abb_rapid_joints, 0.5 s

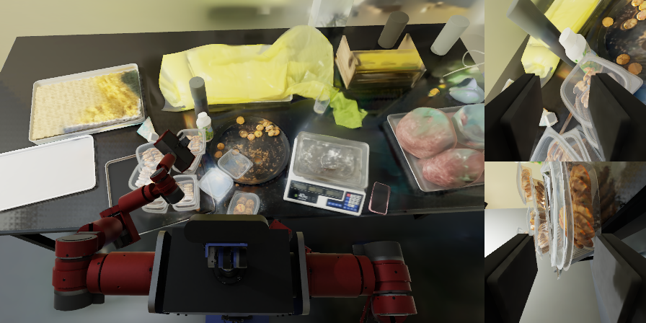R joints 89 -71 27 91 73 10 -152, 270 -112 55, 60 77 -20, -13 -15 -98, 38. L joints -116 -86 155 -114 24 89 -9, 543 216 297, 84 -12 -53, -47 -65 -60, 31. Camera -106 -25 1313, 47 0 -88, 1 -100 0
T_ROB_R: MoveAbsJ [89.3,-71.1,27.3,90.9,73.2,10.5,-152.2], vmax, fine, tool0;
T_ROB_R: g_MoveTo 38.0;
T_ROB_L: MoveAbsJ [-116.1,-85.9,154.8,-114.2,23.6,89.5,-9.5], vmax, fine, tool0;
T_ROB_L: g_MoveTo 30.9;

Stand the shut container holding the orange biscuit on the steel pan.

T_ROB_R: MoveAbsJ [89.4,-75.6,29.4,86.5,65.2,8.4,-146.6], vmax, fine, tool0;
T_ROB_R: g_MoveTo 38.2;
T_ROB_L: MoveAbsJ [-115.5,-86.4,154.4,-114.3,24.0,89.4,-9.1], vmax, fine, tool0;
T_ROB_L: g_MoveTo 29.1;
